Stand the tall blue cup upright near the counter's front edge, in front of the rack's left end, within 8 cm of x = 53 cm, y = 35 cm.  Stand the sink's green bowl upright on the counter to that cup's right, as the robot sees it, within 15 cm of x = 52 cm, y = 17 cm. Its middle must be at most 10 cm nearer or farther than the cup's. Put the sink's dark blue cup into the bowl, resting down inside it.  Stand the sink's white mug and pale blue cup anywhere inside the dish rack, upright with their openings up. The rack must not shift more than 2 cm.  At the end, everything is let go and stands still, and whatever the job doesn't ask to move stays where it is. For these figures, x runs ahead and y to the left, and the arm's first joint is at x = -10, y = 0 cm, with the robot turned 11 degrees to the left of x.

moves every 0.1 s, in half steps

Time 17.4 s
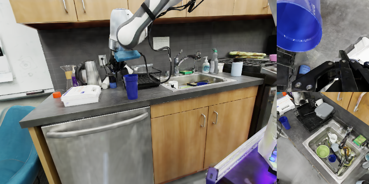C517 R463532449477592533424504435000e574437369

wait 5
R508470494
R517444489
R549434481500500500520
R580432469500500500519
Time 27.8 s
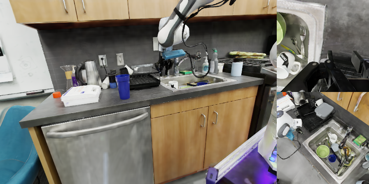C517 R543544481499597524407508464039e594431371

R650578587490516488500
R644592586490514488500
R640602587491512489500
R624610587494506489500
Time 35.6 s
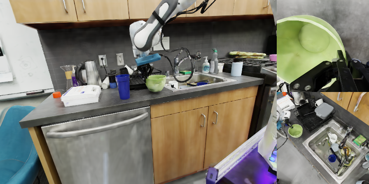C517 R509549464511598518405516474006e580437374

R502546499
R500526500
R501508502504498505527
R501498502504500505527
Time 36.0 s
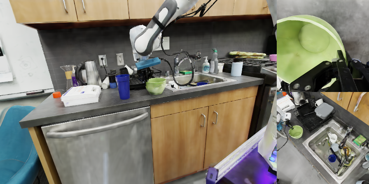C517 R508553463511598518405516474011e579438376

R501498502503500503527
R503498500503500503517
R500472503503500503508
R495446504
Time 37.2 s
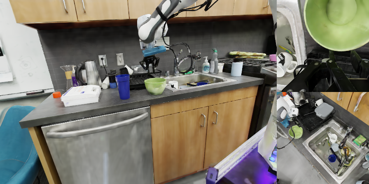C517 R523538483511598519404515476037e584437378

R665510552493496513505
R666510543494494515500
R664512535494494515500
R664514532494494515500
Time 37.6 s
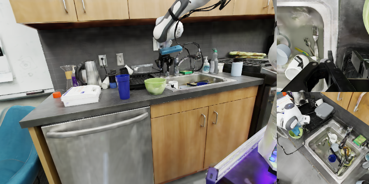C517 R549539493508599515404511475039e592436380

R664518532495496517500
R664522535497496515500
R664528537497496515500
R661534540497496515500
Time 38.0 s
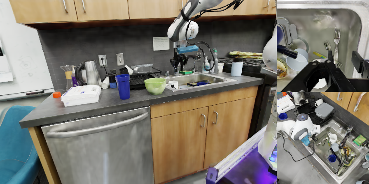C517 R576542499503599511403506475039e600436383

R657544545500496516500
R655556552500496516500
R653564562501496514500
R649570570500496513500
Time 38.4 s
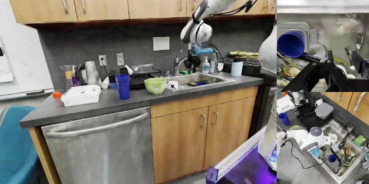C517 R601548505499600508403501475039e607439388

R647574580502496512500
R645578584503498510500
R636576583502498509500
R628572582503498507500
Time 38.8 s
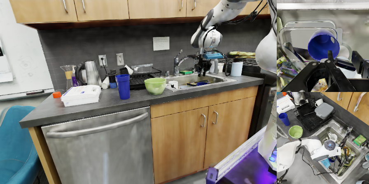C517 R621557513497600508403499475039e614447397

R601558570502496506500
R576546559502496506500
R540528543502496506500
R515514529502496506500
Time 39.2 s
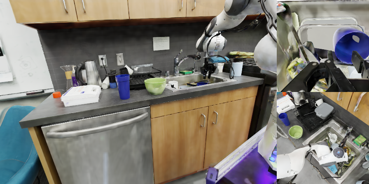C517 R636565521496600508403499475039e620457405

R502506519502496506500
R499500511502498506500
R498500507502498506500
R498502504502498506500
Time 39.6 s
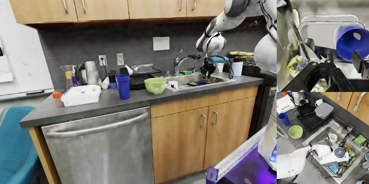C517 R636565522496600509403498474039e620459406

R500504503
R503504500
R504504502
hold
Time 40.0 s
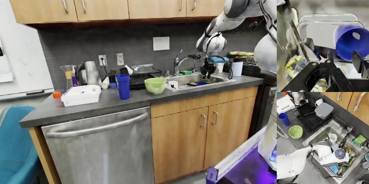C517 R636566523494599509404496474039e620459406

hold
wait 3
R502522499
R504544499
R504562499
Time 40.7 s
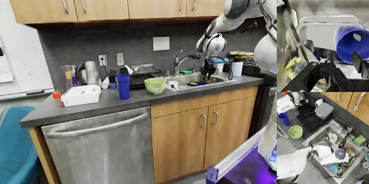C517 R636568522493599508404496474039e620460407

R505570503
R505568506
R503562507
R502538509
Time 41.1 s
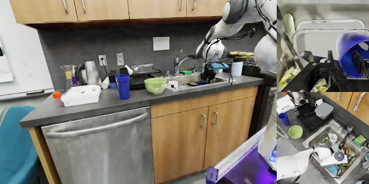C517 R636579521494600507404496474039e621465409

R502518512
R500500513504500499460
R499490511504500499460
R499490508504500499462
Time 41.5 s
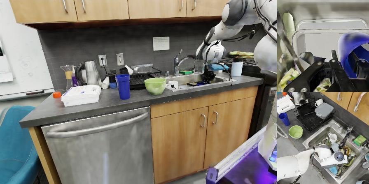C517 R637580522494600508404496474022e621466410

R499494506503500500473
R500496503503500500482
R498498501503500500493
R494480499503500500495
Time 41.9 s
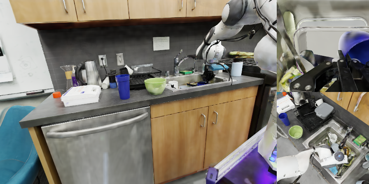C517 R637579522494599508404496474005e621466410

R492462496503500500495
R473432486503500500495
R455406472
R419388447
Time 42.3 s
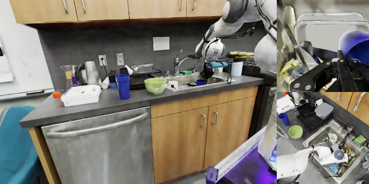C517 R634572524494599511404497472005e619462407

R392378420
R370380399496504501495
R356386385493504501495
R355394378494504499495
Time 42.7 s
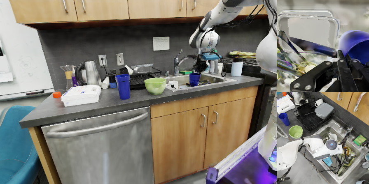C517 R615556517492599511404496471005e612449398

R361400376496504498495
R367402376495504497495
R374402378496504495495
R377400383496504495495
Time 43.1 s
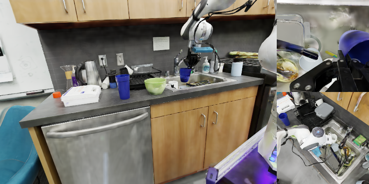C517 R592542505491599510404494471005e606437386

R380400389498506494495
R379402392497506493495
R380404396498504491495
R377410399498504491495
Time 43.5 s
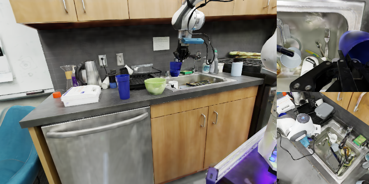C517 R570527493490599509404493471005e602431374

R377418402501504492495
R374436401501506492495
R371454401501506492495
R379488407501506492495
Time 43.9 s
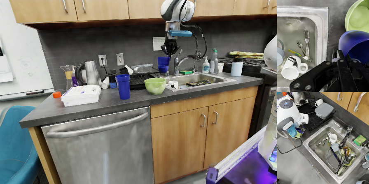C517 R547517481490599509404493471005e599428366

R388516416501506492495
R422536435501506492495
R448544455501506492495
R481534479505506493495
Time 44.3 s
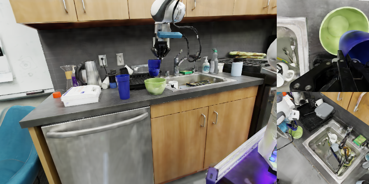C517 R532520470491599506404493472005e596427364

R499524496506504495495
R507512502506504495495
R510506502506504495495
R510504502506504495495
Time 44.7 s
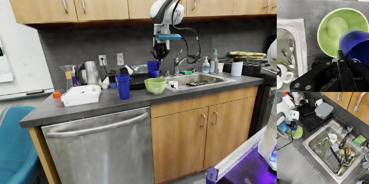C517 R531522470491599506404493472005e596428365

R510504502506504495495
R507504499506504495495
R505502496
R503498495
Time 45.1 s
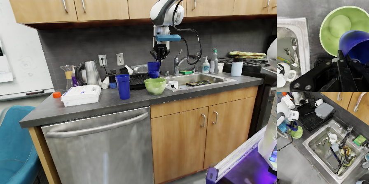C517 R532523471494599509404496473005e596428365

R503496495
R505494496
R503494497
R502496499
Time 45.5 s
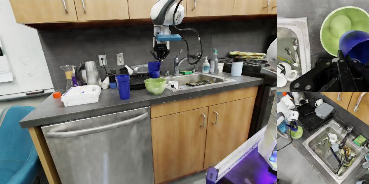C517 R532523470494599509404497474005e596427364

hold
hold
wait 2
R499530498494500499495
R500558497490500498495
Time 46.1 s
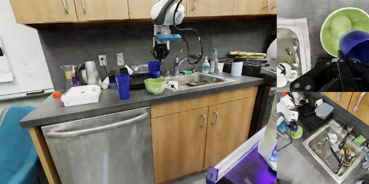C517 R533524470494599509404497474005e596428364

R499590498490500498495
R495614504492500499495
R492616509
R493610511
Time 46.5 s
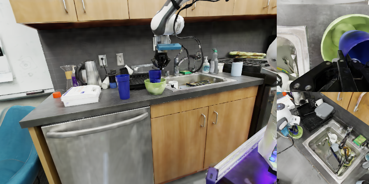C517 R533538468495600505404497474005e594430369

R493588511
R495568509
R495542509
R495522509
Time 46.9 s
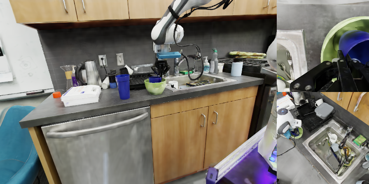C517 R533548469495600504404496474005e593432373

R495508509500500500518
R496504508500500500518
R496504508500500500517
R496504508500500500507
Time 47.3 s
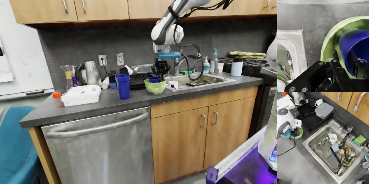C517 R533548469495600504404496474023e593432373

R496472508
R495442509
R499412518502502499500
R506392523
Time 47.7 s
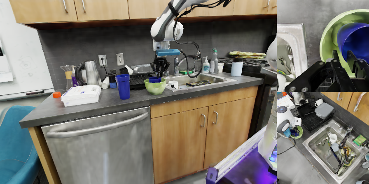C517 R532543471494600506404496474022e593431372

R533408553502510496505
R558430582505516496505
R591468616509528495515
R610494640513536494511
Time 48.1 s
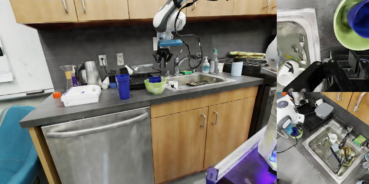C517 R538529480495599512402498480029e595430371

R616522653518542493514
R610542665523546494505
R600566666526548494500
R593582666527550496500
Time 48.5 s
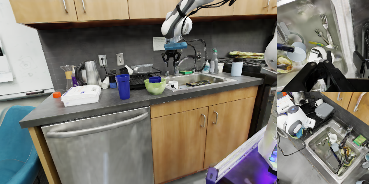C517 R558531502502597524400502503044e596434379

R584600664527550496500
R578612663527548496500
R571622664526544494500
R564628665523540494500
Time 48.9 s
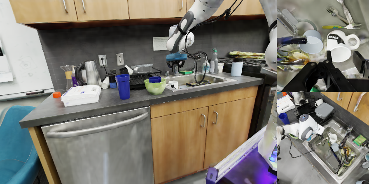C517 R574548525512593536405500531044e594447394

R558624661518528493500
R554618659515520493500
R542596638511510494500
R531576619507504497500
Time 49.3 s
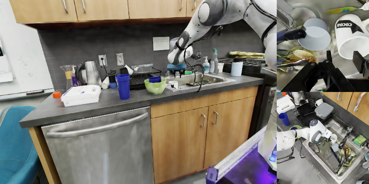C517 R582562541518590539409500541044e592464407

R517548584
R503526554
R491512530
R487506516
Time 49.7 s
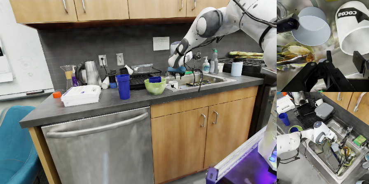C517 R586568551519588543409499542044e593475412

R488506507
R489506506
R491504505
R495504504
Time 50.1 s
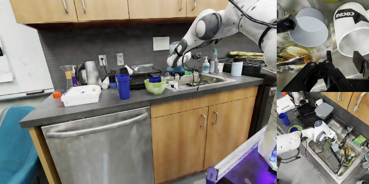C517 R584568551518589541409500542044e593477413

hold
hold
R504498499
R503496497
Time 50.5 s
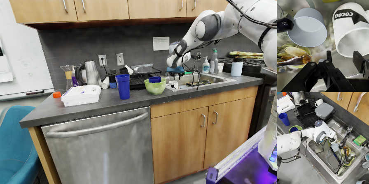C517 R584569552518589541409500541044e593478413

R505496496
R505498496
R505498496
R503498497
R502498496
R500498497
R500498497
R500498497
R499498496
R499498496
R499498496
R499498496
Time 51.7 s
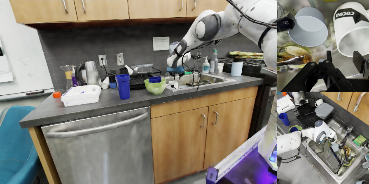C517 R584569552519589541409500541044e593478413

hold
hold
hold
hold
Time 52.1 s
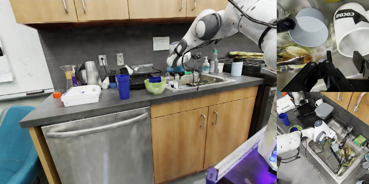C517 R584568551519589541409500541044e592477413

hold
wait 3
R505520509
R510538515
R510558515
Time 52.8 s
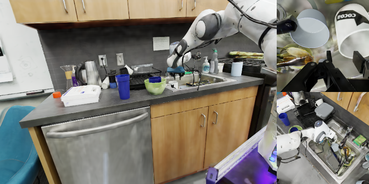C517 R585570551519590540409501542044e592478413

R507576518
R502580522
R500576523
R499552527
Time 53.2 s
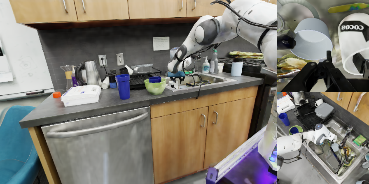C517 R586580550519590539409502541044e592482415

R500530526
R502514524504502502460
R500504523504502502460
R502504522504502502460
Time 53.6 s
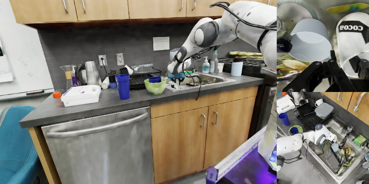C517 R585581551519590540409501541026e592484415

R502508519504502502469
R503510516503502500479
R501514514501502502488
R500494513501502502490
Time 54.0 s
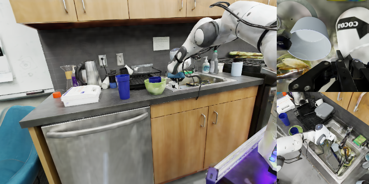C517 R585580551519589540409501541009e592484415

R500474513501502502490
R494434505501502502490
R489396499
R476344486501492502490
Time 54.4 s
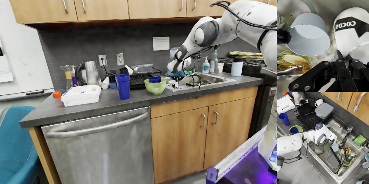C517 R585576553519589542409500541009e593482414

R465306472500482500491
R453288451497468500491
R448284432494460499491
R442292418494452499491
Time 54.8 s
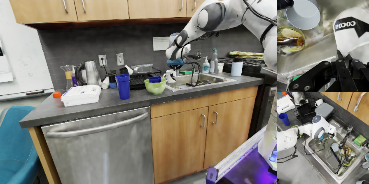C517 R579549552513588546404500528009e593467409

R441300411493446501491
R433310405494442499491
R428316401494438499491
R412332394496438498491
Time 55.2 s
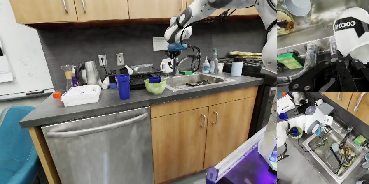C517 R569523543500589546400499502009e597450398

R398346390496438498491
R374384386499442498491
R357418387499446498491
R342458394499452498491
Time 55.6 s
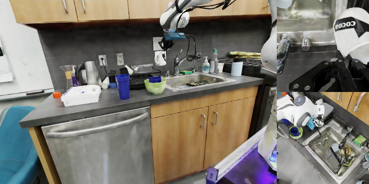C517 R552508531489589544403499477009e598441389

R335484404500458497491
R328502428500470497491
R325506451503482497491
R336504494503490497491
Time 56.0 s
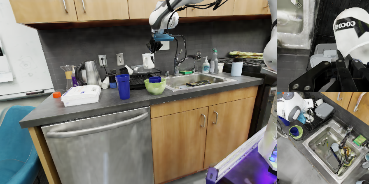C517 R526510518481590539408498461009e592440387

R344502533506498498491
R380496561506502498491
R411490577506504498491
R449482567506504498491
